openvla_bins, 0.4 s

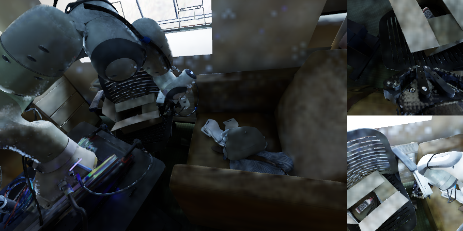R -53 -2 978, -40 58 71, 12 -74 66, 0. Camera 797, -21 -68 -70

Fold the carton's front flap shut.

116 138 142 128 128 128 0
